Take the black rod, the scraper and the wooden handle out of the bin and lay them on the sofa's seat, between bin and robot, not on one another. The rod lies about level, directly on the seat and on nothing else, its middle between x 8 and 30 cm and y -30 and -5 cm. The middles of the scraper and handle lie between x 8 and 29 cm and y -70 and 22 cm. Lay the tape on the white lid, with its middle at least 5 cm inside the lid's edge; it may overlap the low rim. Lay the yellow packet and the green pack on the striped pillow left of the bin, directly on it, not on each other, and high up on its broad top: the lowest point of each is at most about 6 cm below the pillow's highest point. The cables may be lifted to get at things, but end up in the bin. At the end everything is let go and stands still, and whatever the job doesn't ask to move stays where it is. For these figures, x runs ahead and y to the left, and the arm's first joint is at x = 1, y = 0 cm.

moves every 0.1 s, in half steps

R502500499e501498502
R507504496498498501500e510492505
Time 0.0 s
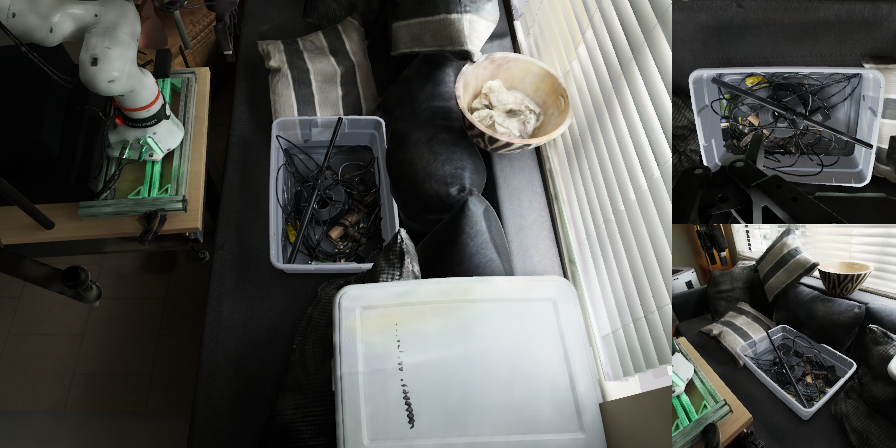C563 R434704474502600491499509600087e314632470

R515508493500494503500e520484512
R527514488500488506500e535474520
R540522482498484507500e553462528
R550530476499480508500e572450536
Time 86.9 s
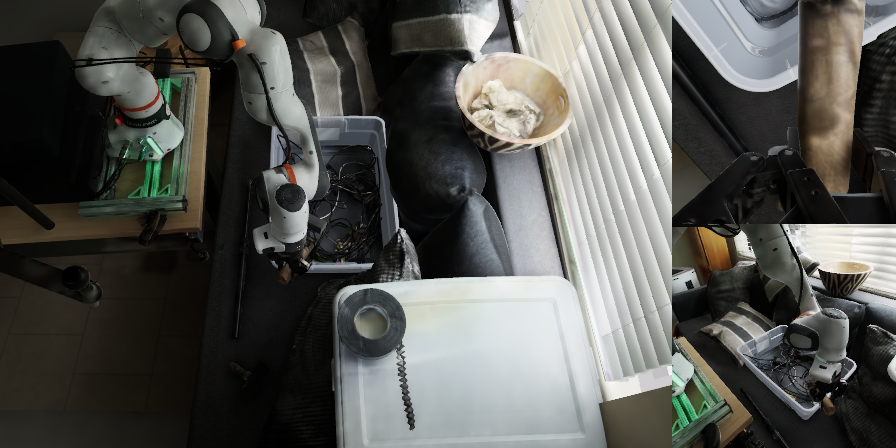C563 R459813375489599487588503452039e439663453

R456474464512484492490
R454474458511482491490
R464476467509486492490
R465476462509486492490
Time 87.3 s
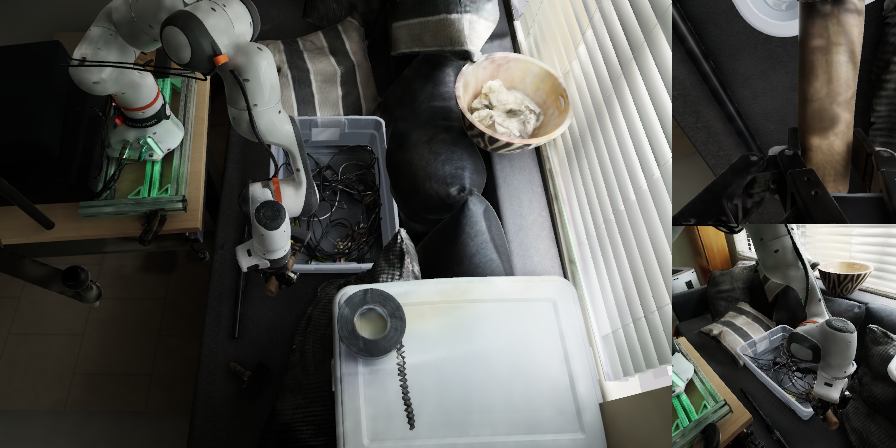C563 R451812366492599490591503459039e435661442

R467476458509484492490
R464478449511480491490
R475480461509484492490
R472488455512484492490
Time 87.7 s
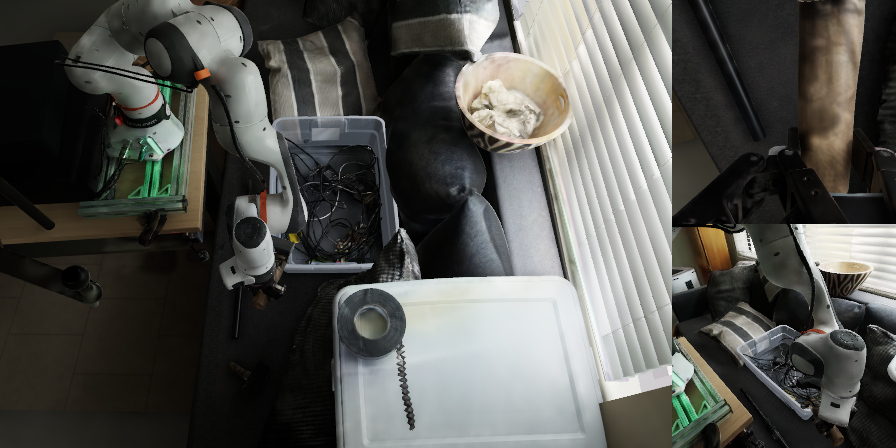C563 R443812357495600492594502466039e430660434

R471496454512482492490
R469502448513480494490
R475504458512484495490
R478526461510486497490
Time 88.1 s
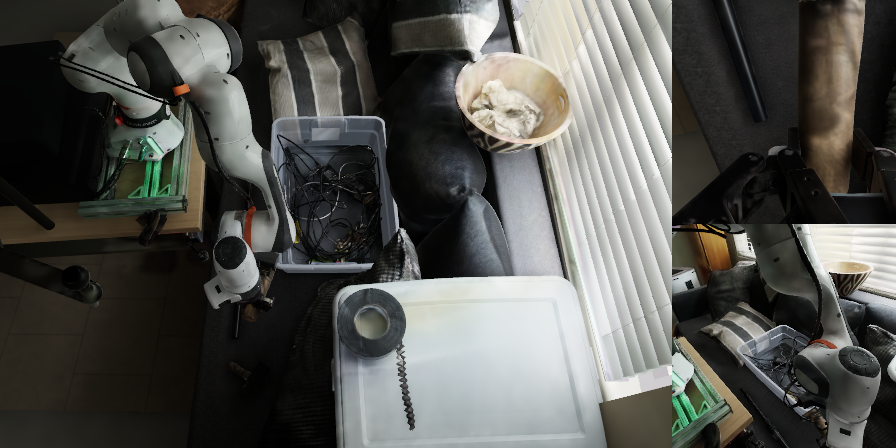C563 R437812349498600496596500473039e425661425

R482550463509486498490
R482572463507486499490
R485564470506488500490
R492576475506490500490
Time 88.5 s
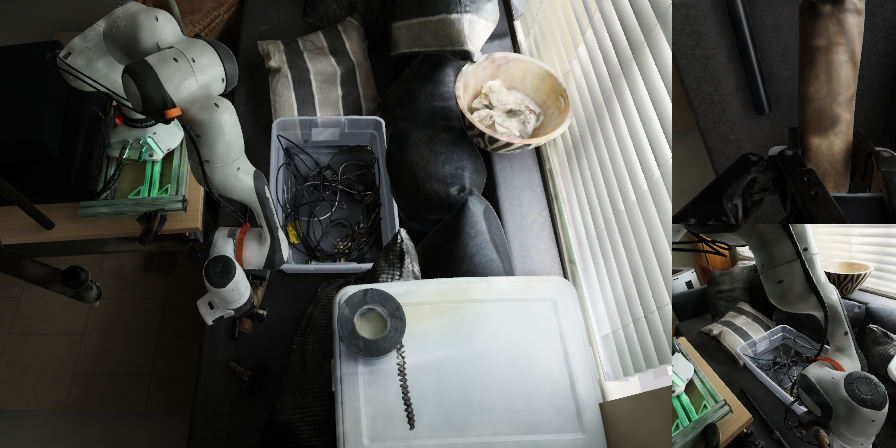C563 R433820343500600498597500477039e423668418

R500582482503492500490
R505590485503494500490
R508574488
R508578485
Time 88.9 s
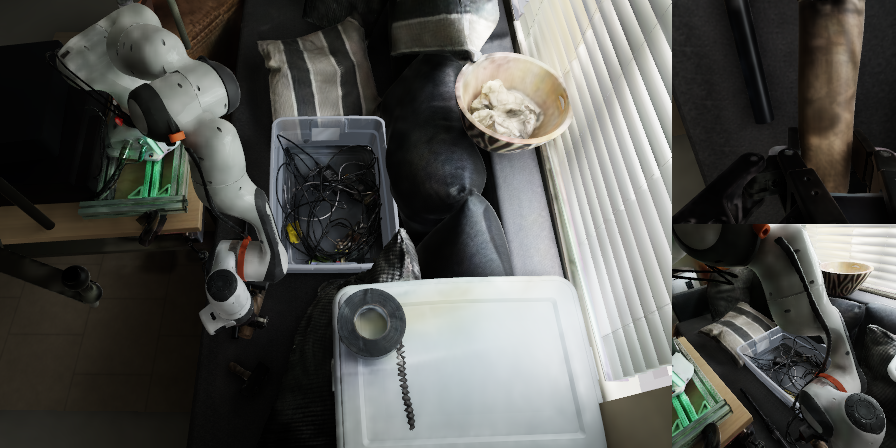C563 R432832342499600500598501479039e422678413

R508580485
R508582485
R510574487
R508566485
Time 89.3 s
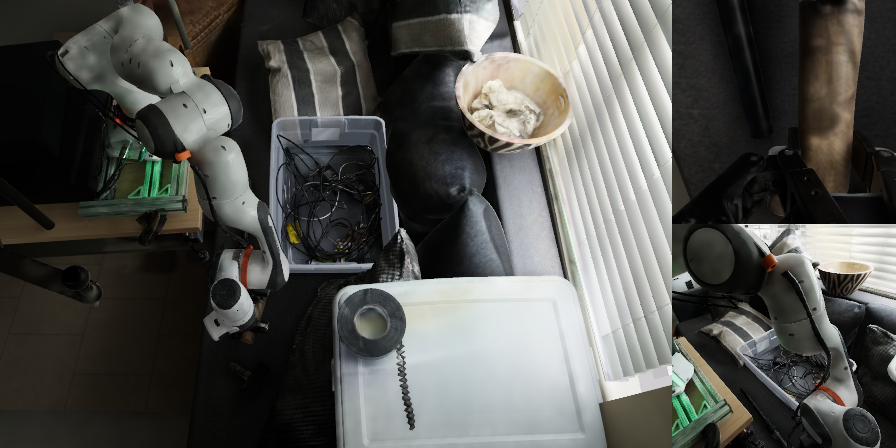C563 R431844342499600500598501480039e422688411

R510554487
R512544487
R514536488
R512528490
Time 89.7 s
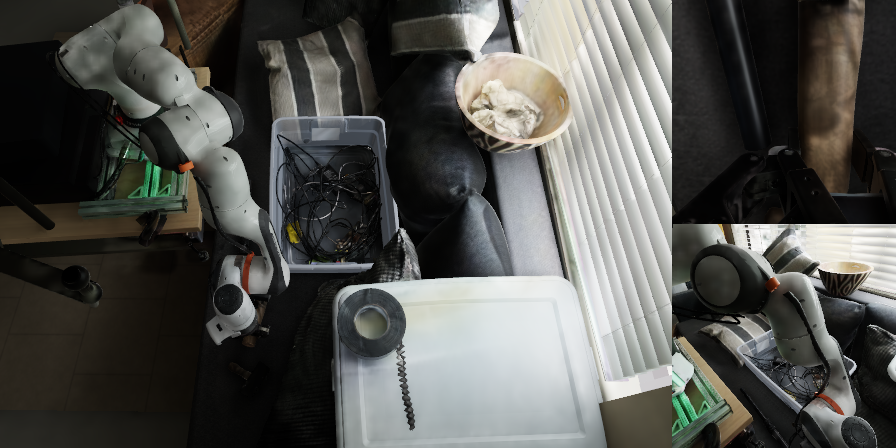C563 R431851341499600500598501480039e421695410

R511524491
R510516494
R510514494
R512516495
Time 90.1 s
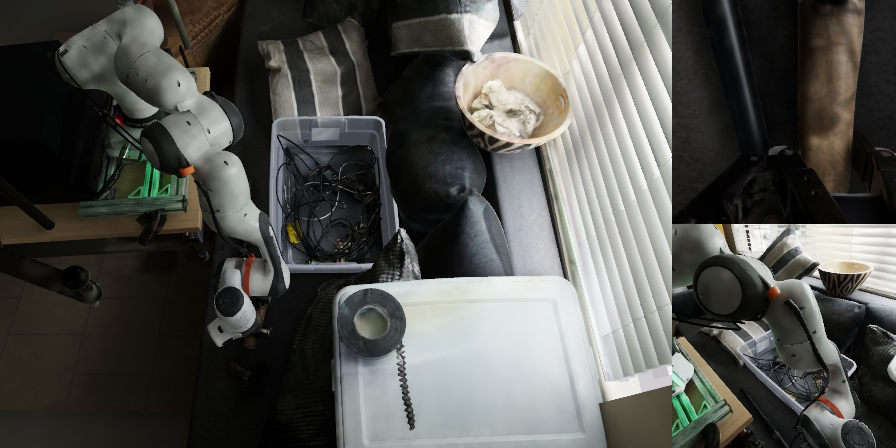C563 R431853340499600500598501481039e421698409

R512518495
R510516497
R509512495
R509506495
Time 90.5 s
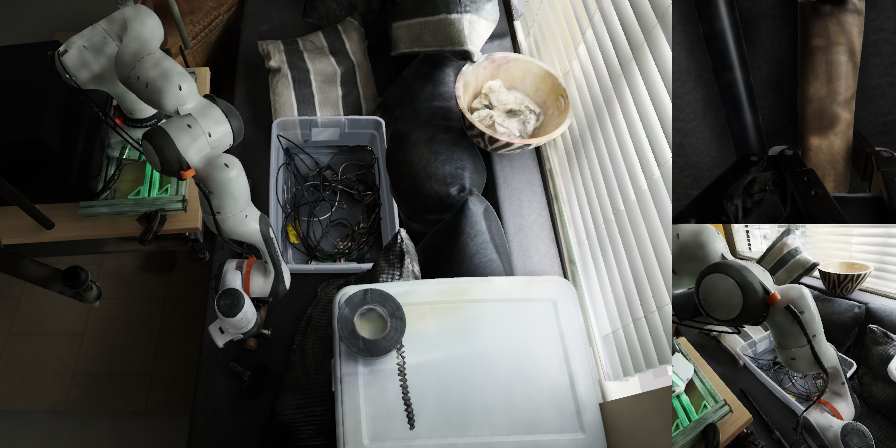C563 R432856340499600500598501481039e420700409

R509502495
R510498497
R510498497
R507498499
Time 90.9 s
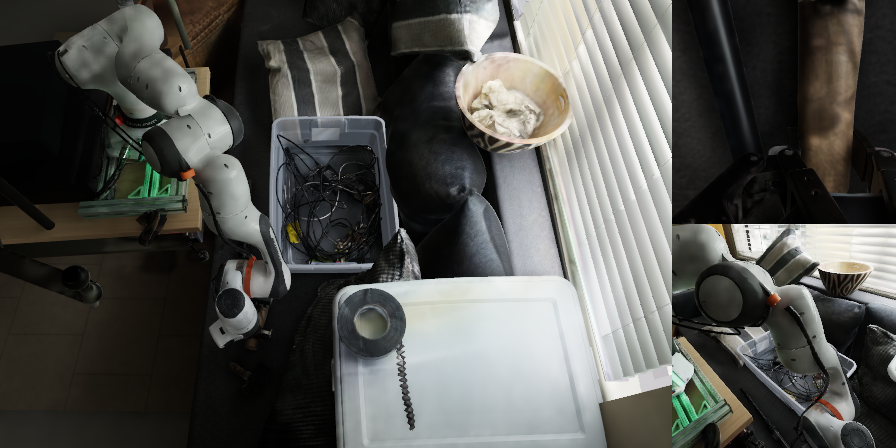C563 R432856340500600500598500480039e420701409

hold
hold
hold
hold
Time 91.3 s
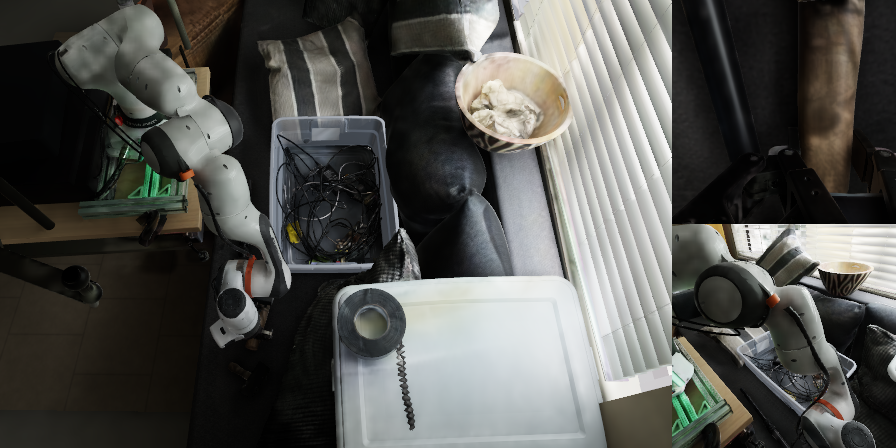C563 R433856340500600500598500480039e420701409

hold
hold
R500498500500500500517
R500498500500500500517
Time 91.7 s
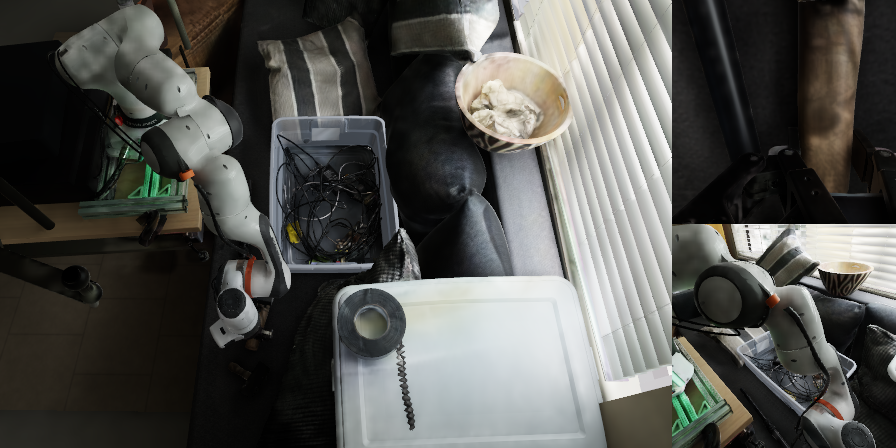C563 R433856340500600500598500480042e420701409

R500498500500500500517
R500498500500500500511
hold
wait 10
R501450504
